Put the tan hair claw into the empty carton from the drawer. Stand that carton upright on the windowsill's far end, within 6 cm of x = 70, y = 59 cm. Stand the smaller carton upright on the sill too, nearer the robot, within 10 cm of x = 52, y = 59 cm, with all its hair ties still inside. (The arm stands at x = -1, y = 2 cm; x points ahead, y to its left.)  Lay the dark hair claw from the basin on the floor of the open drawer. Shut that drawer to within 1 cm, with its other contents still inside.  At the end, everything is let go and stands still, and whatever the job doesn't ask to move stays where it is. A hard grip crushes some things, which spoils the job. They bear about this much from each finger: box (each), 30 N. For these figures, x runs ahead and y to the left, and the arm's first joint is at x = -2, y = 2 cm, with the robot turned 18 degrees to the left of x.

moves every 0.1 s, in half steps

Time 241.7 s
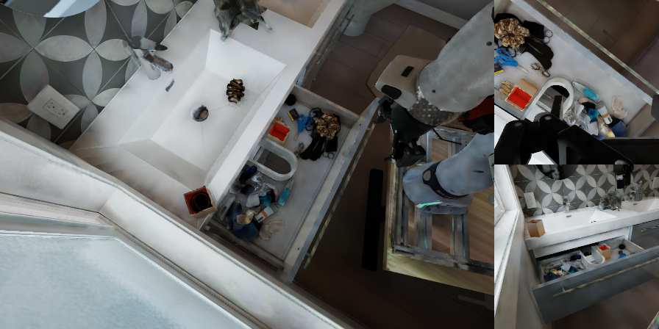C572 R579635306508600503510502401088e694561293

R490524515500506503500
R481548531502514507500
R473568547504520508500
R479556542503518505500
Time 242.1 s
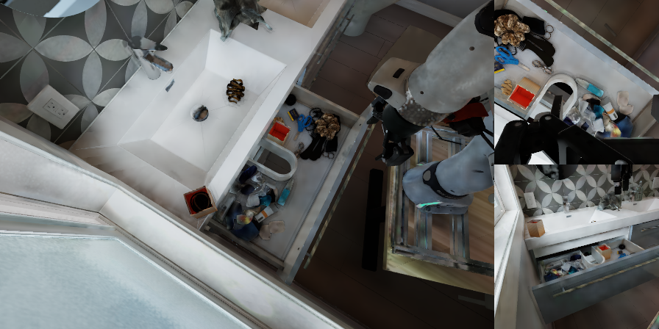C572 R577641309505600503505502400088e692561292

R479558549505518507500
R473560553505522509500
R471568559505524509500
R480552548505518507500
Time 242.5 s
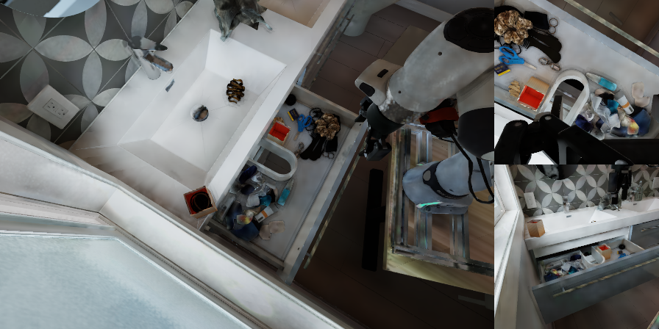C572 R573650315502600503496503400088e688559292

R480556548505518507500
R475560551505520509500
R471570559505524509500
R482554549505520507500
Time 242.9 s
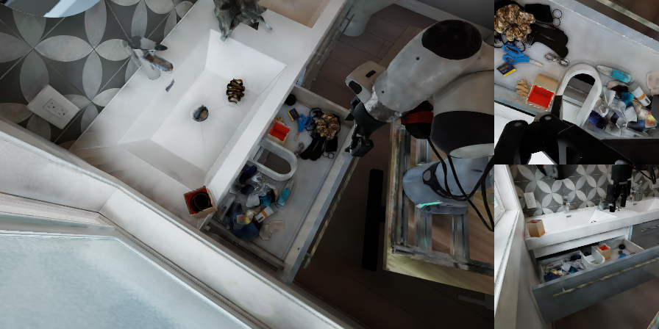C572 R569658320497600504487504401088e683557292

R480556551503520505500
R476560553504520508500
R471568559504524511500
R480554548505518507500
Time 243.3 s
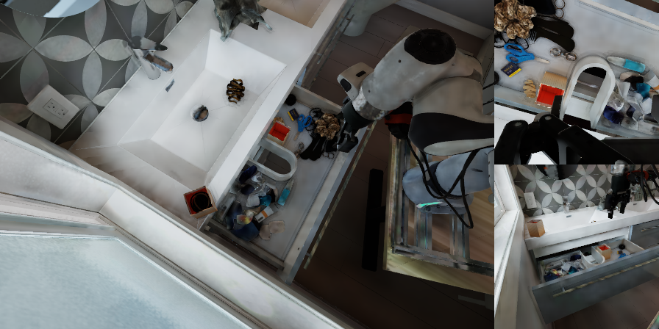C572 R566667327493600505478503403088e676555293

R479558549503518505500
R475560551502520507500
R471570559503524510500
R480556548503518505500
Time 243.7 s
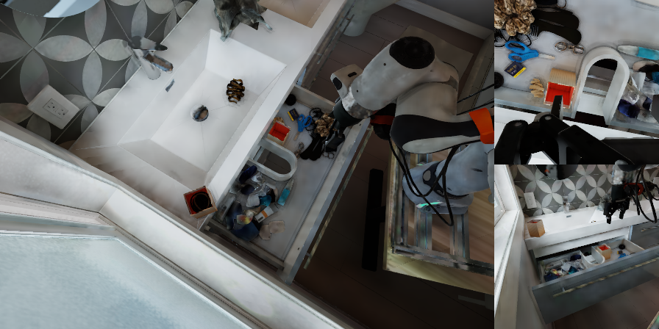C572 R562676333490599506469502405088e667553296

R479560549503518505500
R475564551502520507500
R470570558503522510500
R478556547501518506500
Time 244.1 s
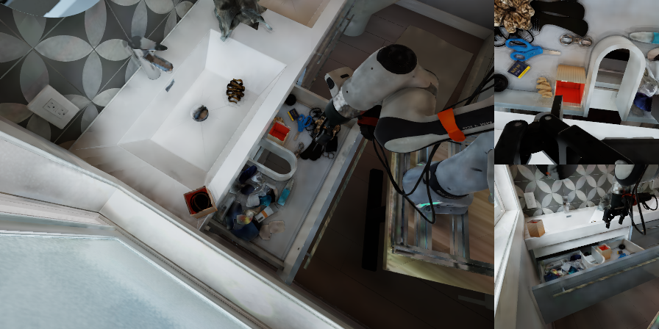C572 R559685339486599507461501408088e656552300

R476560547501516506500
R467562548501516508500
R459570555501518511500
R468556544499516507500
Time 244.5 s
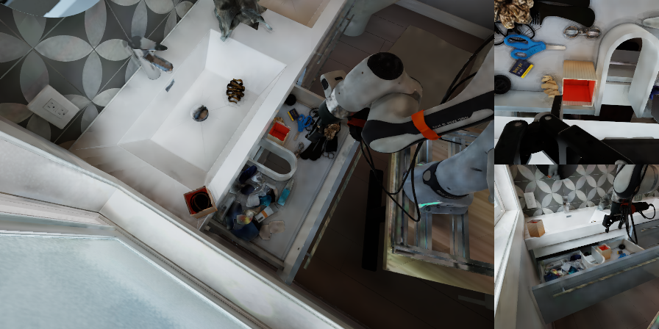C572 R556693344482598509455500411088e645553304

R464562543501514506500
R457566542502510507500
R450574547503510510500
R462558539502506507500
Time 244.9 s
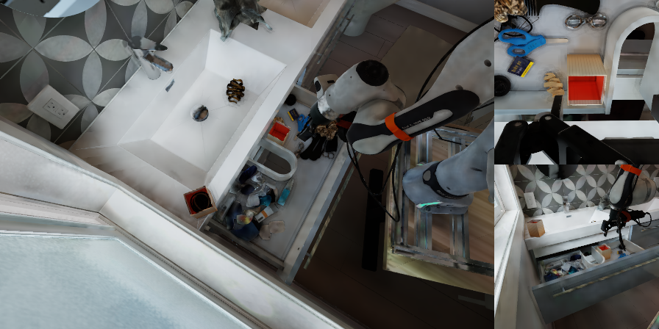C572 R551702349479597510449498414088e632557309

R457564538505504507500
R451568536507502508500
R447570535507502508500
R456560529505500507500
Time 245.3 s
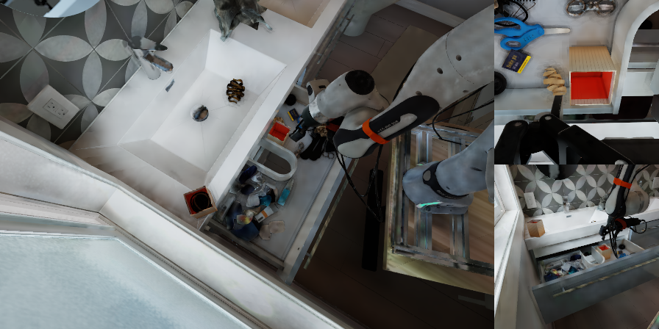C572 R546711352476596514448499414088e620562313

R459556529505500507500
R463548527505500507500
R466540527503500505500
R470534522
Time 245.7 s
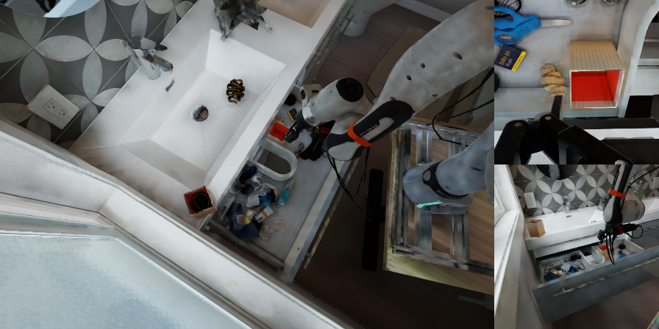C572 R542718355474595515448500415088e613568317

R473528522503500505500
R475522519
R479520517
R482518514
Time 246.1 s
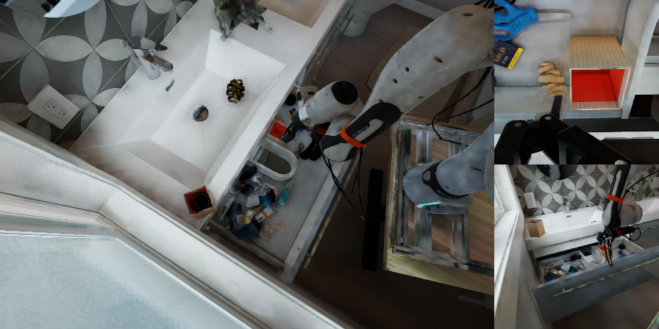C572 R540722357473595517448500415088e608572319

R482516514502500504500
R482516514
R484512513
R489508511
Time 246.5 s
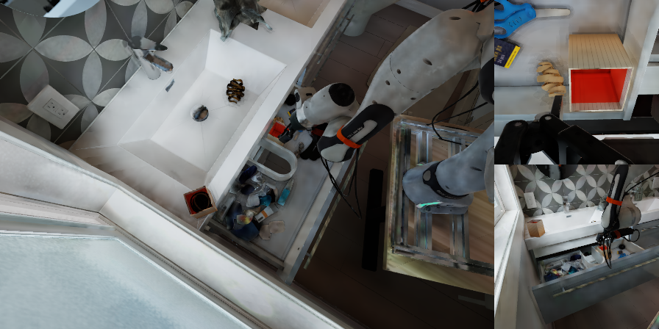C572 R538724357472595517448500415088e606574320

R491502511
R493500509
R494498508
R494498508
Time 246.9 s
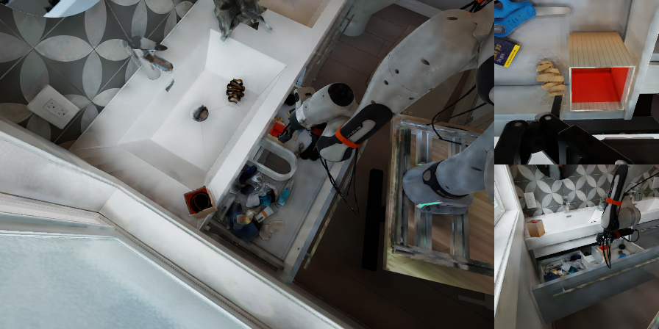C572 R538725358472594517448500415088e606574321

R495498506
R496500505
hold
hold
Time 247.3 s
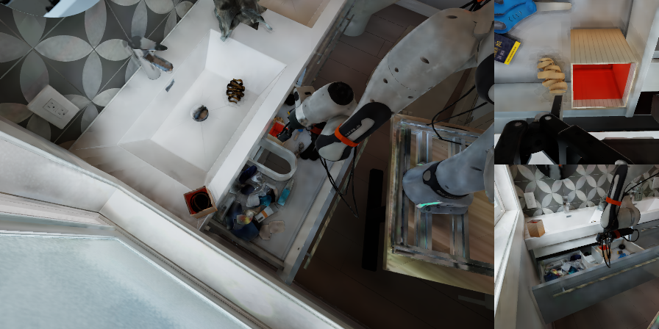C572 R537724359471594517448500415088e606574322

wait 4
R496514502
R492528504
R491538505
R489542507500498500500
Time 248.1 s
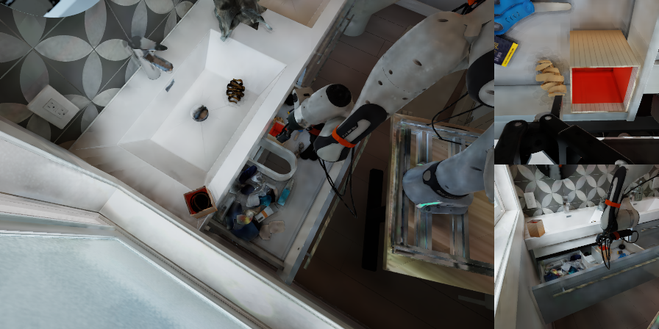C572 R536727359471594517448500415088e604577323

R489540507
R491528505
R491522505
R490518503
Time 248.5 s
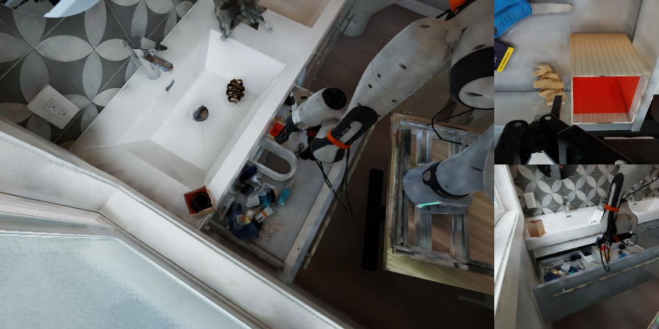C572 R536732360471594517448500414088e601580325

R490516503
R492518504
R492520504
R495516503
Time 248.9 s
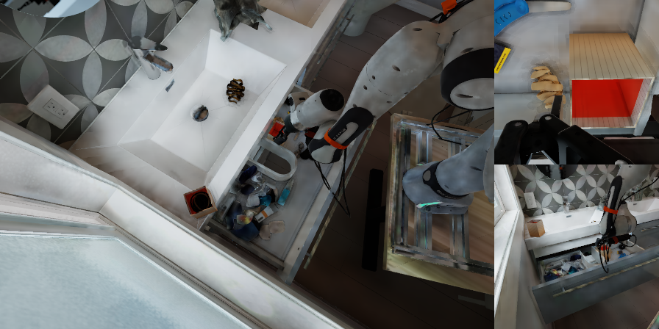C572 R535734360471594517448500414088e599582325

R496510502
R497504500
hold
hold
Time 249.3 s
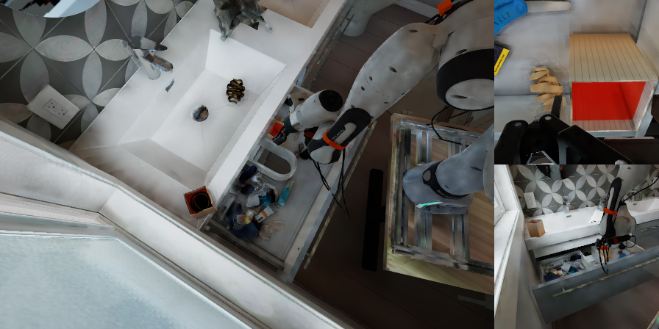C572 R534735360471594517448500414088e598583326

hold
R500500500500498500485
R500500500500498500485
R500500500500498500487
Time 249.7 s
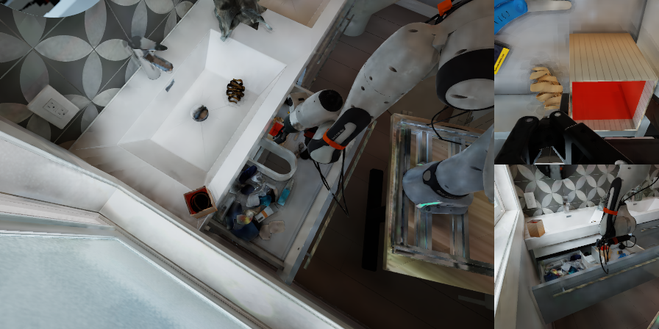C572 R534735360471594517448500414075e599583326

hold
hold
hold
hold
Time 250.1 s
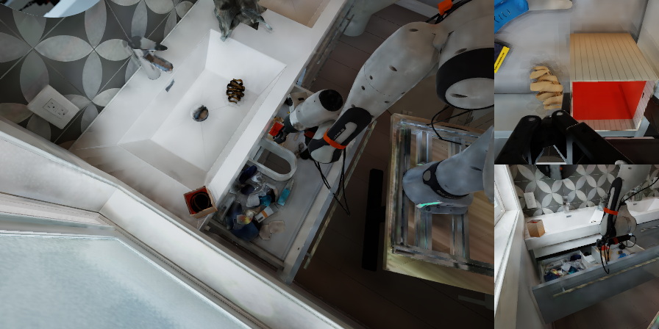C572 R534735360471594517449500414073e599583326

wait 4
R508470493
R517442488
R525414484
R536390477
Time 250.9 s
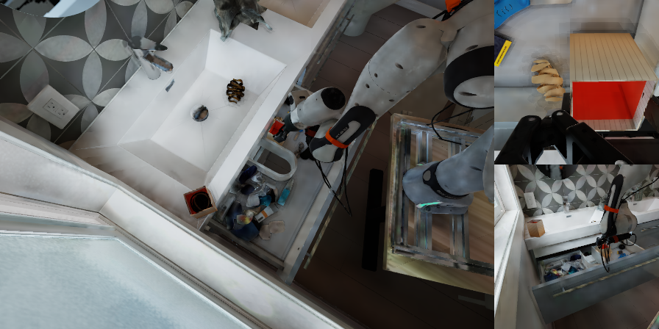C572 R534731360470594518449500414073e601580325

R536408477
R533434478
R528462481
R522480485
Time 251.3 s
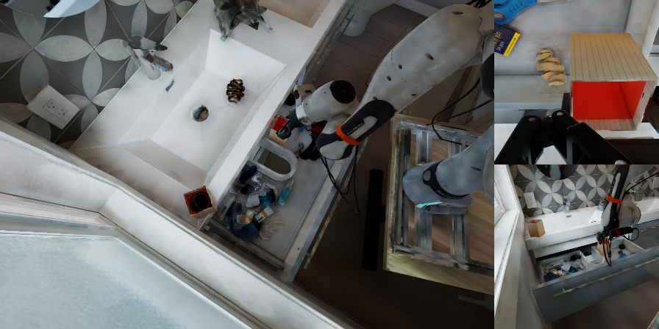C572 R536722359469594518450500414073e607573322

R518490486
R516490490
R512488491
R508488496
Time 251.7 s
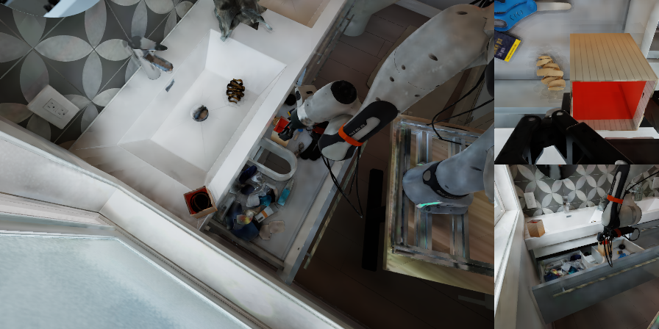C572 R538722358471594517450500414073e608572321

R506490499
R503494500
hold
hold
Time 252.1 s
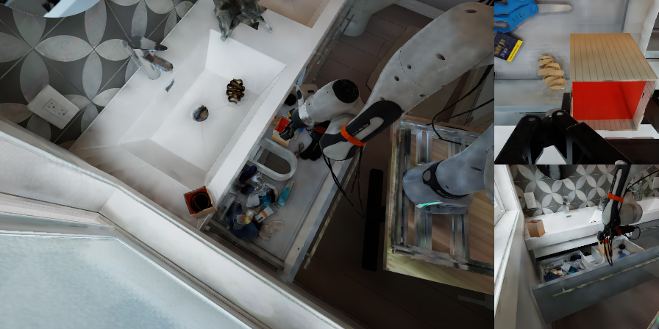C572 R539720357471594517449500414073e609571320

R499504502
R498504503
R498504503
R498504503
R498504503
R498504503
R498504503
R522466502
R544426499499500502500
R562388516497504500500
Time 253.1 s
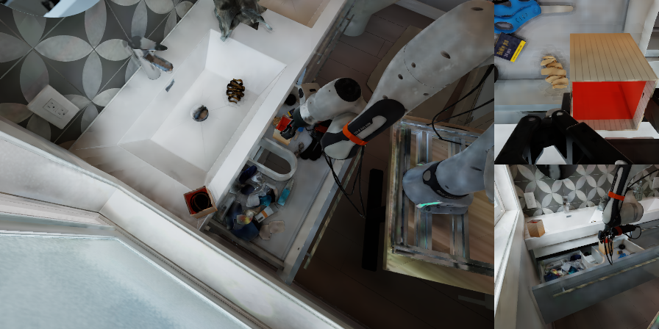C572 R540717358471594517448499415073e613568319

R572360529497506500500
R571346546498508499500
R568346556498508499500
R563354562500508497500
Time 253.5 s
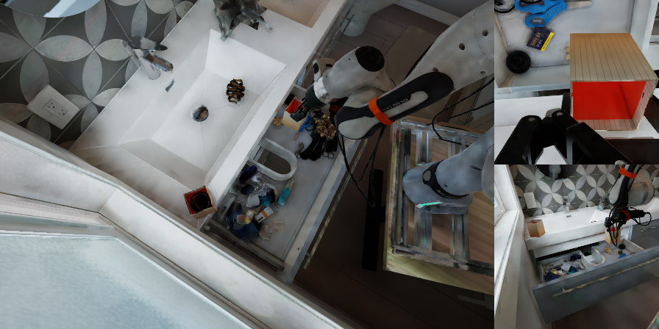C572 R548698366473595517442498419073e630558313

R561362568501508496500
R557368573501510496500
R553370578502512494500
R542376589502514494500
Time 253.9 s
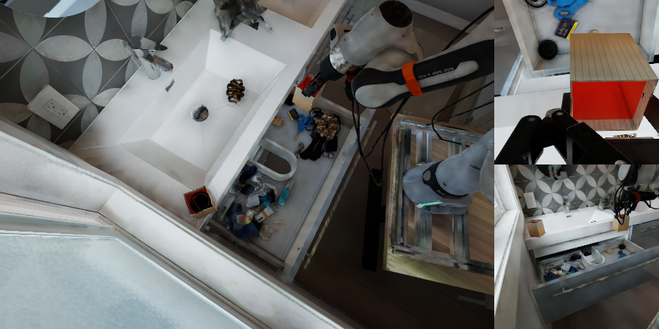C572 R555679377475595517437498422073e645553307

R534380598504516495500
R516408602504518495500
R501436602505518497500
R488458603505518497500
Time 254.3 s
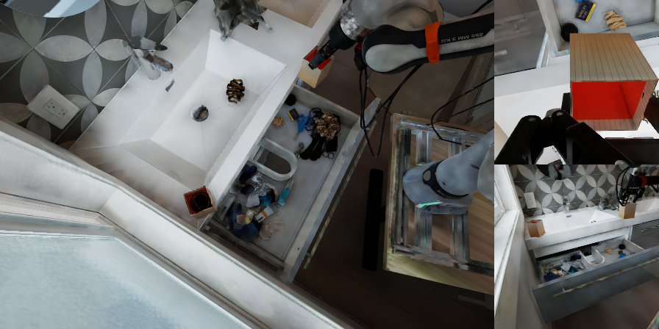C572 R558664390476595520431498428073e650553305

R475480603505516497500
R464496607505516497500
R458506612505518497500
R466512588504514495500
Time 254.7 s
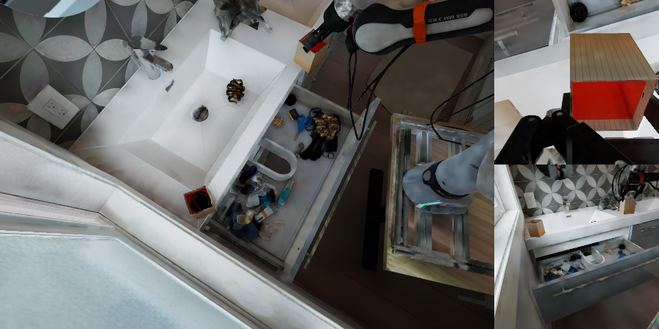C572 R554661402477595523426498433073e645554310

R465514590504512495500
R467514591504512495500
R465510592504514498500
R469510585504512498500
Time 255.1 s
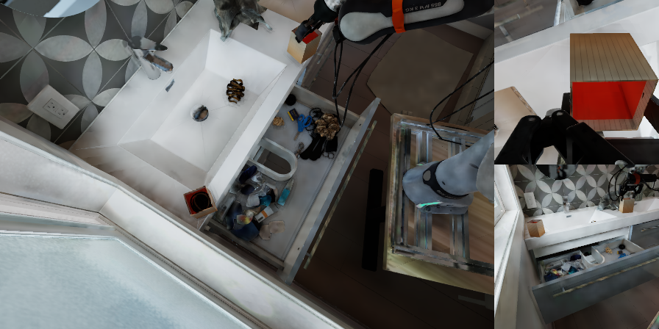C572 R549662412478594525422498437073e638557317

R474520571502510497500
R480526558502508497500
R483530548502506497500
R487524538502506497500
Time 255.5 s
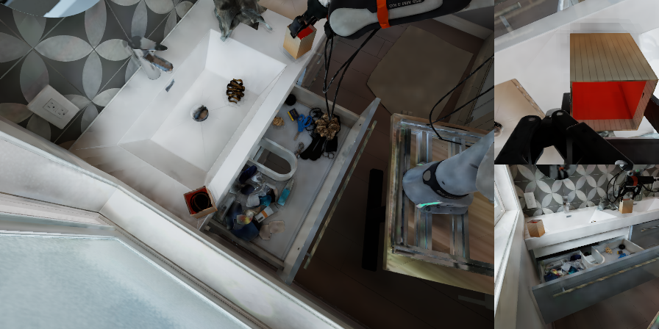C572 R547665418479595525420499440073e633559321

R490522533
R490522528
R493522525
R493524525
